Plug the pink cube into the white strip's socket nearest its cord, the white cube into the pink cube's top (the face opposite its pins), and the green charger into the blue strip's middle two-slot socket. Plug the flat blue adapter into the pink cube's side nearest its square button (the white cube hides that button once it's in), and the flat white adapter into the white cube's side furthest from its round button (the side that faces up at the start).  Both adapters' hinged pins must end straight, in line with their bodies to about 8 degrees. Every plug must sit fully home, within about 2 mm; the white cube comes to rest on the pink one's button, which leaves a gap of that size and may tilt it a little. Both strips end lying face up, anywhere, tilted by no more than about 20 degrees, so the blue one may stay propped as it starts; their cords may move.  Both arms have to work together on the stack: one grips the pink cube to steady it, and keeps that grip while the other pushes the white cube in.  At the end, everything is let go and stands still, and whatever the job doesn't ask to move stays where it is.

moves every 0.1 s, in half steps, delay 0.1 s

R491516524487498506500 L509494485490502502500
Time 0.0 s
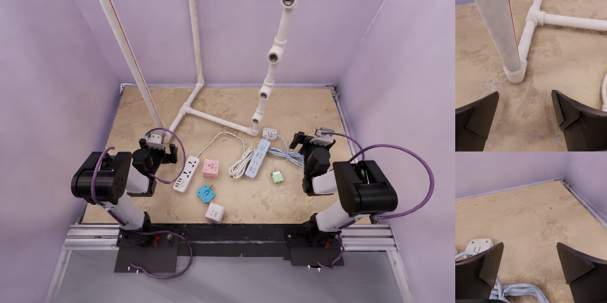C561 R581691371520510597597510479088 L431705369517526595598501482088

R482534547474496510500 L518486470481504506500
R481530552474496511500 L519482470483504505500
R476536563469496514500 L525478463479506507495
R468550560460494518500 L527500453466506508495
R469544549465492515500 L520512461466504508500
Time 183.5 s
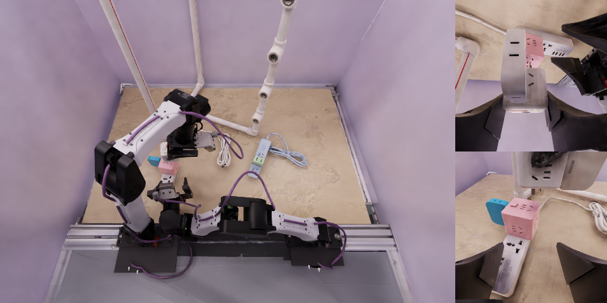C561 R445698327487500599599498513088 L445675343474597497513500401057

R501504502
hold
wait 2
R488498516500494500500
R475496533498488501500
R467496543498486501500
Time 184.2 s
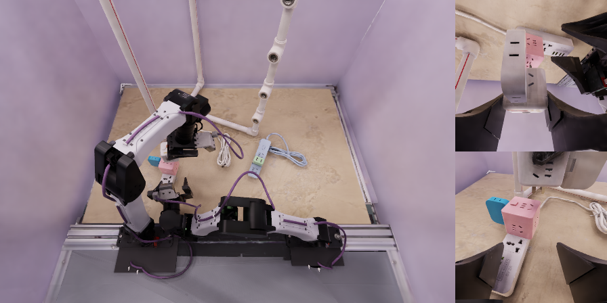C561 R444698327485500599599497515088 L445675343474597497513500401057

R468496551498486501500
R476496544498490501500
R480502535497494499500
R484506527
R486504524
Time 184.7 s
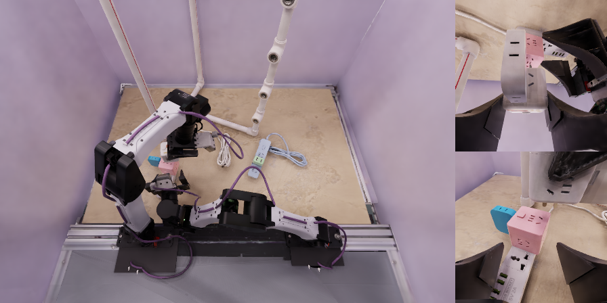C561 R440697334480500598598497520088 L445675343474597497513500401057

R494506520
R496506521498502501500
R497504523
R495502524498504501500
R497502528
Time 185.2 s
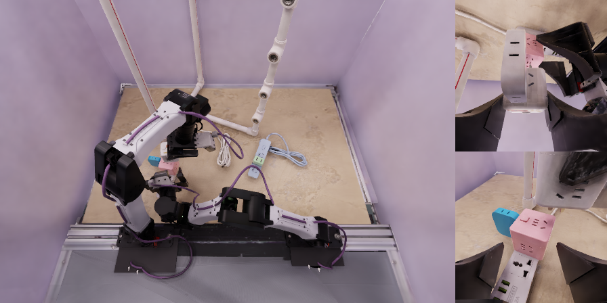C561 R438697337480501598598497520088 L445675343474597497513500401057

R500502524
R501502517
R500504511
R499504507499502503460
R499504507499502503460
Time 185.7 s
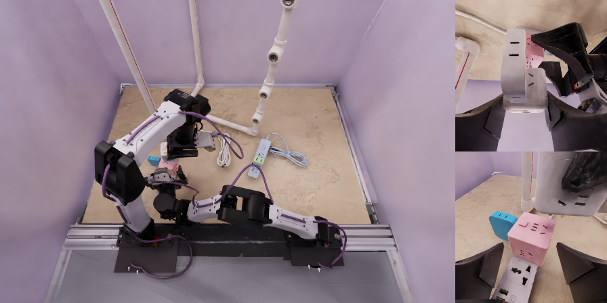C561 R438697339481501598598496519083 L445675343474597497513500401057

R499502507499502503460
R501502506499502503460
R502502505498502501460
R502502505498502501460
R502502504
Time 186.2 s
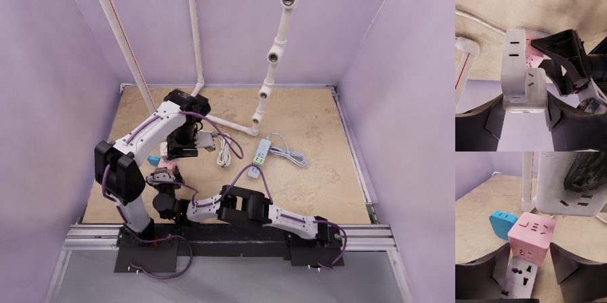C561 R438697340481501598598497519065 L445675343474597497513500401057

R503502503
R503502503
R503502503
R503502503
R503502503
R503502501
R503502501
R504502500
R503502501
R503502501
R503502501
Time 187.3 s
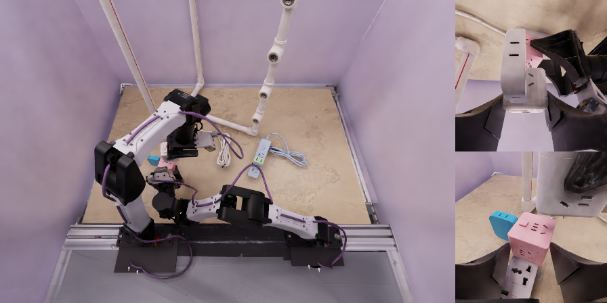C561 R438697340481502598598498519065 L445675343474597497513500401057

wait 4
R508502499502490499490
R513502499502480499490
R518502496501472497490
R520502496501468497490
R522502495500468496490
R521502493501466497490
R520502491501466497490
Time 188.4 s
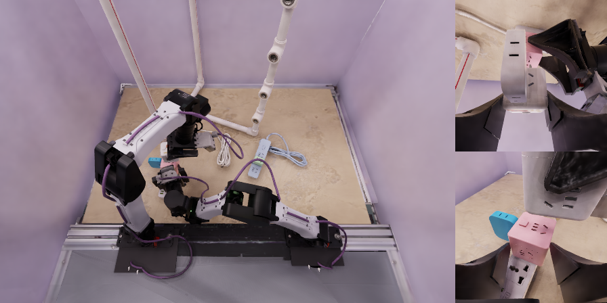C561 R440697340465502594594499535065 L445675343474597497513500401057

R520502491501466497490
R519502489501466497490
R518502487501464497490
R512502488501474497490
R505502487501482497490
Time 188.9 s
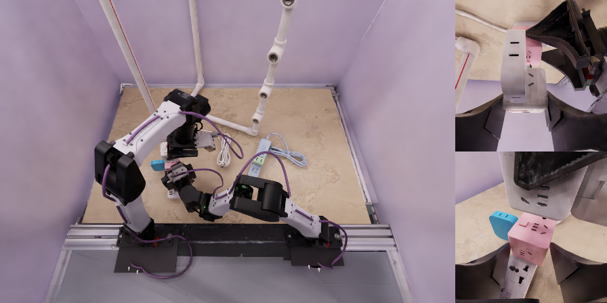C561 R444697340446502584584499554065 L445675343474597497513500401057

R501502488501490497490
R503502488501492497521
R503502488501492497521
R501502488501494497520
R495484489502494504500
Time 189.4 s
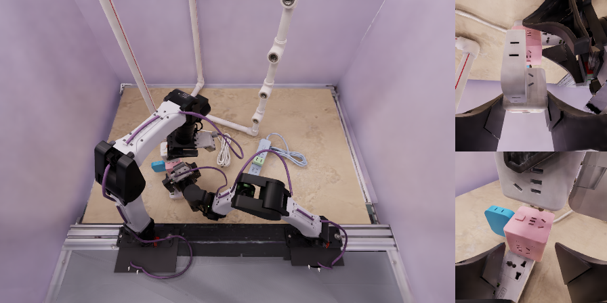C561 R446701340445506583583496555084 L445675343474597497513500401057

R487466490505496511500
R488466492505496511500
R490466493503498512500
R493468494503514512500
R496472495500530511500
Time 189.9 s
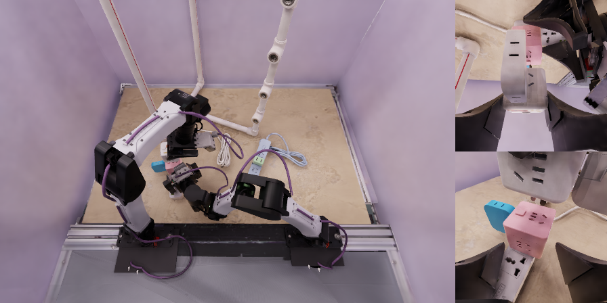C561 R446701339444506582582496557085 L445675343474597497513500401057

R497474493499544512500
R498482490498552510500
R508510492495556502500
R518540496491560495500
R524560500491548489500
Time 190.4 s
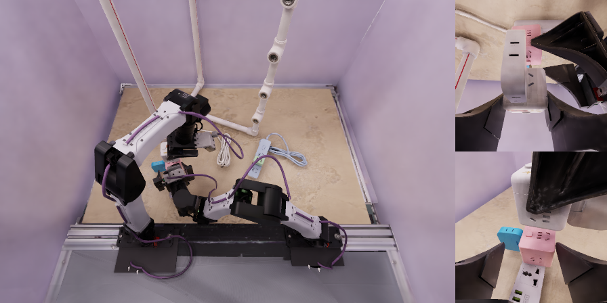C561 R442690337461498592592507539085 L445675343474597497513500401057

R525560502492534486500
R524552500494520485500
R515544500495512489500
R508540499497508488500
R505538498498506490500
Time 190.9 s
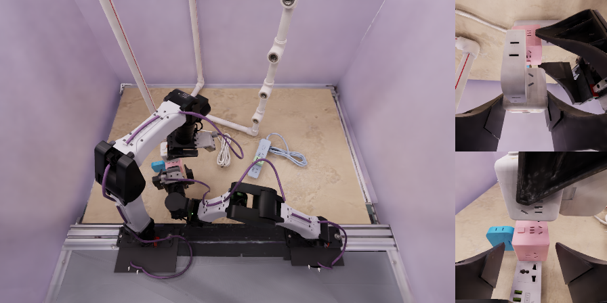C561 R445693338475501597597506525085 L445675343474597497513500401057

R503536497498506490500
R501528497499504492500
R498512496
R497498497
R497492499
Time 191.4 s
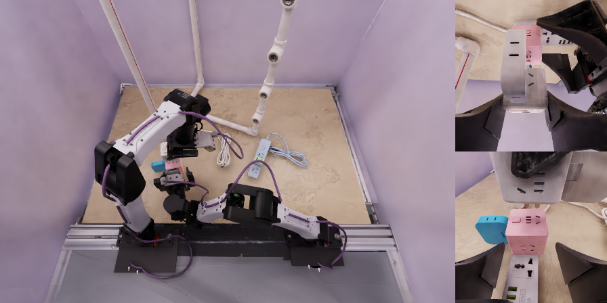C561 R446698338479503598598501521085 L445675343474597497513500401057

R497494499
R500496500
R500496500
R500496500
R500496500
R500496500
hold
R500496500
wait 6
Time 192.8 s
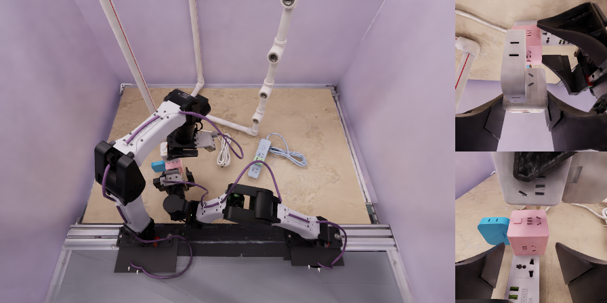C561 R445698337479503598598502521085 L445675343474597497513500401057

hold
R498498505502502499500
R496498511504506498500
R494498516504508498500
R493502518505510498500
R498512516502508495500
R504518514501506493500
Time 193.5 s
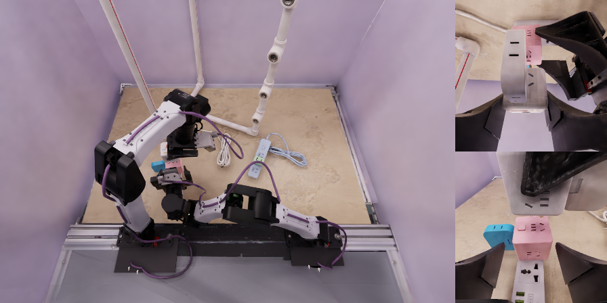C561 R444695338480500598598504520085 L445675343474597497513500401057

R507518510501504493460
R506516508501504493460
R504516509499504494460
R503516507500502496460
R503516507499502494460
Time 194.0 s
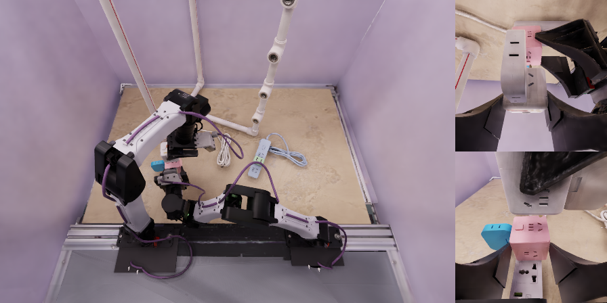C561 R444695338482500598598504518060 L445675343474597497513500401057

R502516505499502494460
R502514505
R502514505
R502514504
R503514503
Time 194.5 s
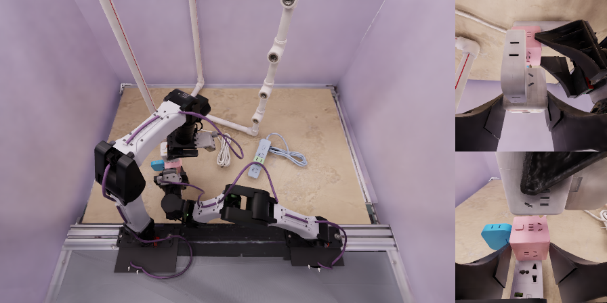C561 R444695339483500599598504517060 L445675343474597497513500401057

R503514503
R503514503
R503514503
R503514503
R503512503
R503512503
R503512503 L498506501501498497490
R502510504 L498512501503494497490
R502510504 L498514501503494497490
R502510504 L498516501503496497490
R503512503 L499514503504496498490
R503510503 L501514502504496498490
R502512504 L501514502504496498490
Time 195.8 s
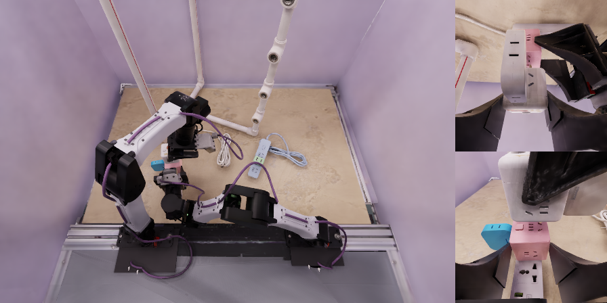C561 R444695339483500599598504517060 L445677343475597496513500401057

R502512504 L500510500504496498490
R503510503 L500506500
R503510503
R502512504
R502510504
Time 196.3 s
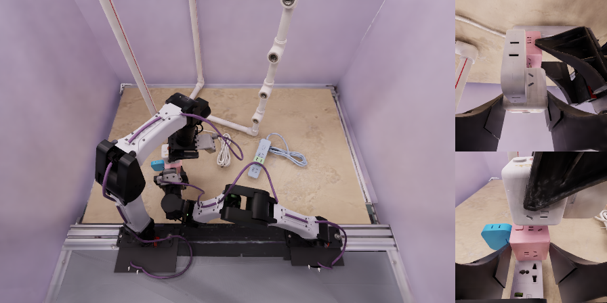C561 R444695339483500599598504517060 L445678343475597496514500401057

R503510503
R502510504
R502512504
R503510503
R503510503 L498496501
R502510504
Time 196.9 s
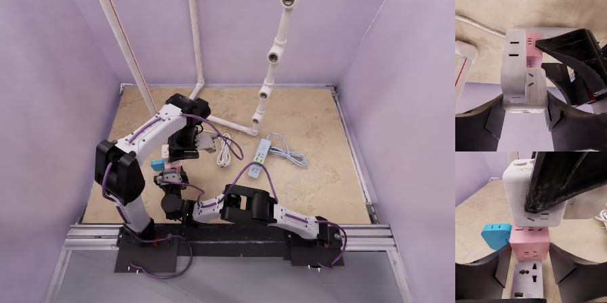C561 R444695339483500599598504517060 L445679343475597497515501401057

R502510504
R503510503
R503510503
R502510504
R502510504 L498502501
R502510504 L498504501
R502510504 L498506501
R502510504 L499508503
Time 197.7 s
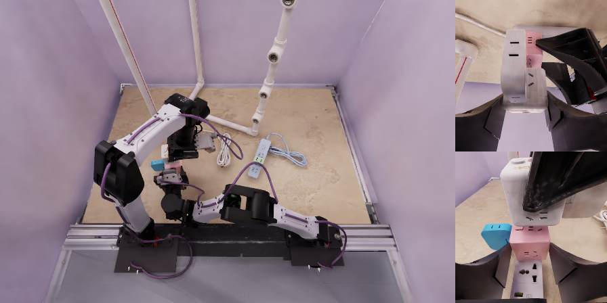C561 R444695339483500599599504517060 L445679343475597497516501401057

R502510504 L501506502
R503510503 L501504502
R502510504
R502510504
R502512504
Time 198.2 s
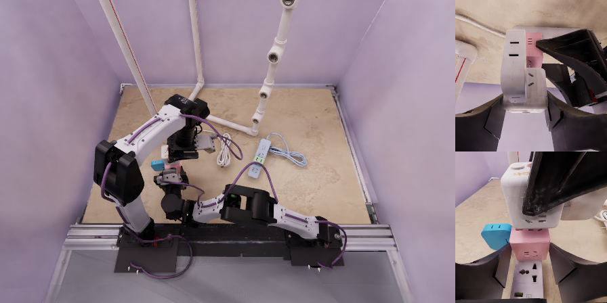C561 R444695339483500599599504517060 L445680343475597497516501401057

R503510503
R503510503
R502510504
R502512504 L501500502
R502510504 L501502502
R503510503 L503504501
R503512503 L503504501
R502510504 L503506501
R502510504 L503506501
R503510503 L503508501
R502510504 L502510499
R503510503 L502512499
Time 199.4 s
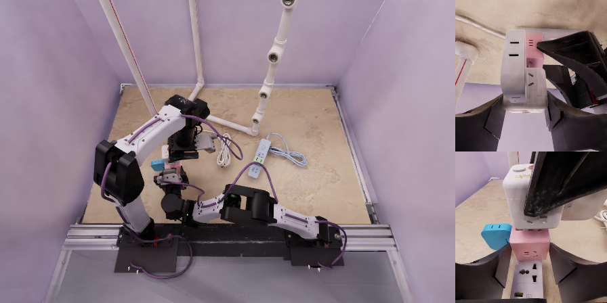C561 R444695339483500599599504517060 L445680343476597498516502401057

R502510504 L502512499
R503510503 L503508501
R503512503 L503506501
R502510504 L503504501
R503510503 L503504501
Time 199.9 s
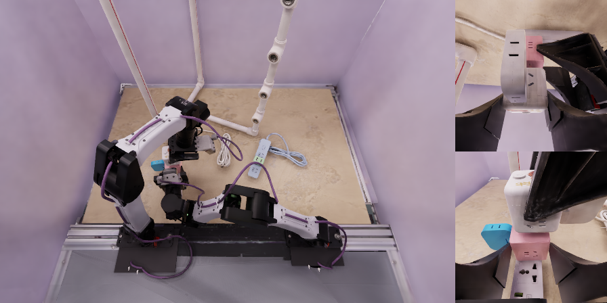C561 R444695339483500599599504517060 L445682343476597497516501401057

R503510503
R502510504
R503510503
R502510504
R503510503 L500510500
R503510503 L500520500
R503510503 L503520501499500498490
R503510503 L507516501500498496490
R503510503 L510512502
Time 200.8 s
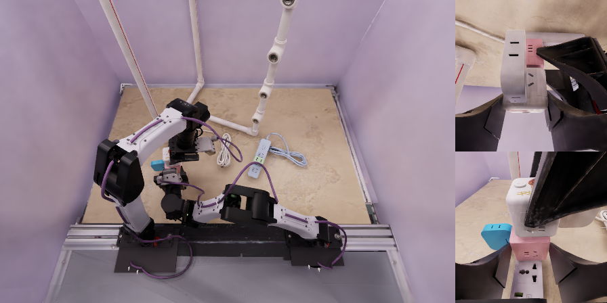C561 R444695339483500599599504517060 L445684343476597497516501401057

R503510503 L510514502
R502510504 L512518503498498495490
R502510504 L514524502497498493490
R502510504 L519530503496498491490
R503510503 L522534501495498489490
R503510503 L525538502495498489490
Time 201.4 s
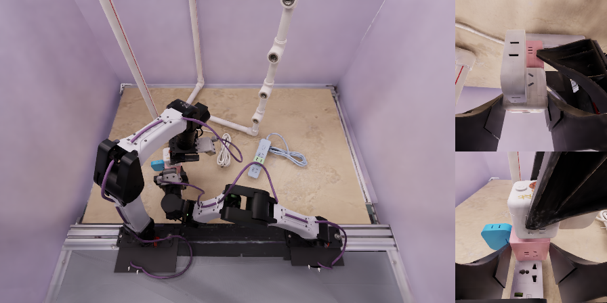C561 R444695339483500599599504517060 L445685343476597497516501401057

R503510503 L525538502495498489490
R502510504 L529538502494498487490
R503510503 L529542502492496486490
R503510503 L534548502491496484490
R503510503 L534550502491496484490
R503510503 L536550502491496484490
R503510503 L536550502491496484490
R503510503 L536550502491496484490
R503510503 L536550502491496484490
R503510503 L534550502491496484490
R503510503 L534550502491496484490
R503510503 L534550502491496484490
R503510503 L536550502491496484490
R503510503 L536550502491496484490
R503510503 L536550502491496484490
R503510503 L525534502495498489490
R503510503 L513520501497500493490
R503510503 L507510501498500496490
R503510503 L500500500499500498490
R503510503 L500500500499500498524
R503510503 L501500502499502498524
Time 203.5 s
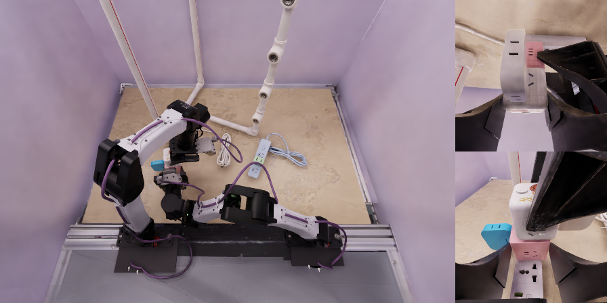C561 R444695339483500599598503517060 L445686343476597498516502401057

R503510503 L503502503501502497523
R503510503 L503502503
R503510503
R503510503
R503510503
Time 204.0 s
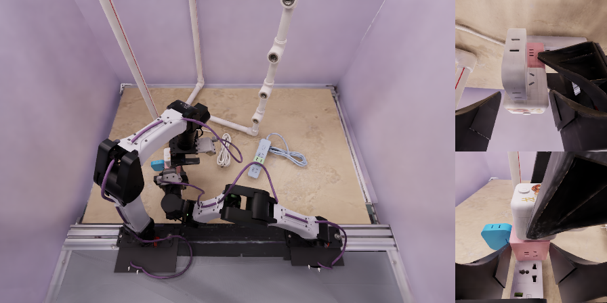C561 R444695339483500599598503517060 L445686343477597498515502401080

R503510503 L506478499
R503510503 L511456500
R503510503500500496524 L515434500
R503510503500500496524 L519418503
R506510480499500498523 L513440494
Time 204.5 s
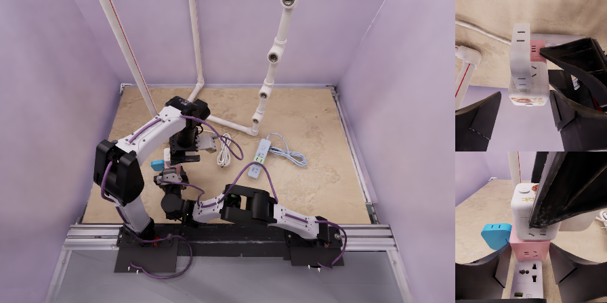C561 R445698339484501599599499516081 L447679345479598501515505401080

R504488459 L508470488493498503500
R499462439501498513500 L502494484490498507500
R495450445503498516500 L501500488492496506500
R496444443504498518500 L506502493495496504500
R498438451503500521500 L507502497495496502500
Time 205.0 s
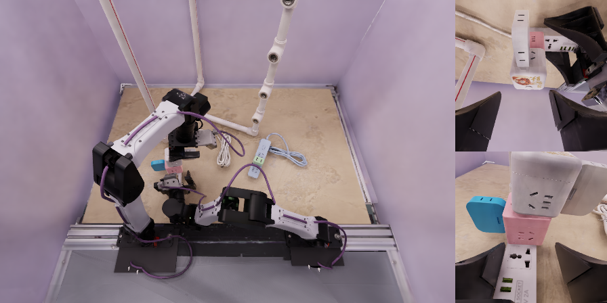C561 R446705336482504598598492518083 L447675344478598500514503401080

R499436454503502523500 L506502499
R501436453503502521500 L504502500
R499436452503502521500
R499432454503502523500
R497426460502502525500
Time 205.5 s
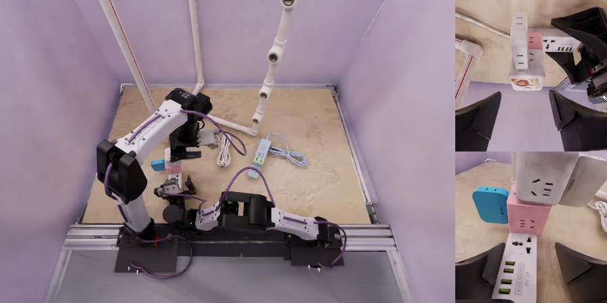C561 R447706331482503598598491518083 L448675344477597498516501401080

R499426463502502525500
R497426469502502525500
R494422472503502527500
R495422474503502527500
R494422476501502528500
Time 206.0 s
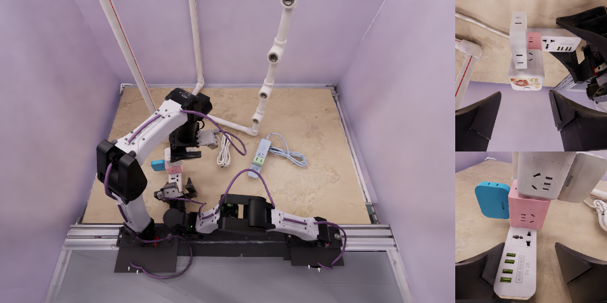C561 R448706329482503598598489518083 L448675344477597497516501401080

R494424476501502528500
R494426476501502528500
R493428479501502526500
R492436486502502523500
R497456497501502517500
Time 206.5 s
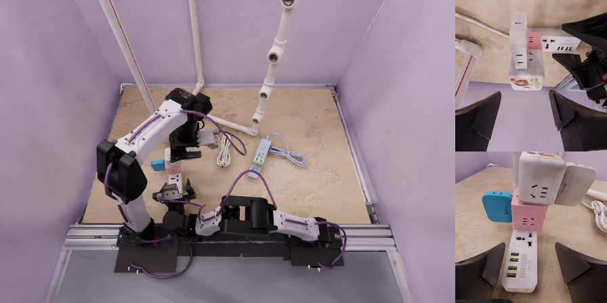C561 R447700326482502598598495518083 L448675344477597497516501401080

R500482504500502509500
R500504504
R500510504
R500510504
R499510503
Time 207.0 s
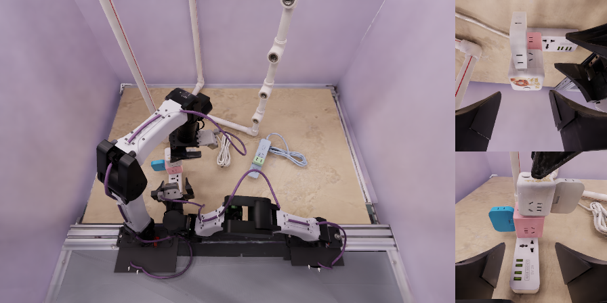C561 R447695326484500599599503516083 L448675344477597497516501401080

R498508501
R498508501
R498506501
R498504501
R498502501
